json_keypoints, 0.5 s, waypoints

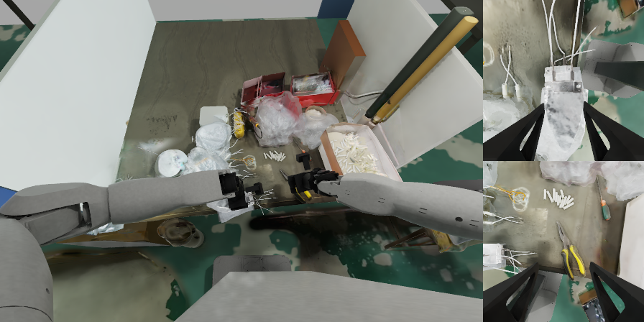R 451 -177 130, 41 11 -90, 25 -97 0, 85. L 386 69 79, 2 -17 -99, -99 -16 0, 62. Base. Head 0 63. Camera 160 58 880, 45 0 -89, -1 -100 -1
{"right": {"points": [401.9, -189.7, 238.8, 438.0, -126.4, 130.1, 464.6, -227.5, 130.3]}, "left": {"points": [383.1, 88.7, 197.5, 345.3, 62.3, 79.3, 426.4, 75.2, 79.1]}, "base": [0.0, 0.0, 0.000], "head": [0.000, 1.094]}

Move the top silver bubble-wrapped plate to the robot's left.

{"right": {"points": [401.9, -189.8, 238.7, 438.2, -126.7, 130.0, 464.6, -227.6, 130.3]}, "left": {"points": [328.9, 210.1, 183.2, 318.0, 189.9, 60.1, 387.4, 196.3, 73.4]}, "base": [0.0, 0.1, 0.000]}
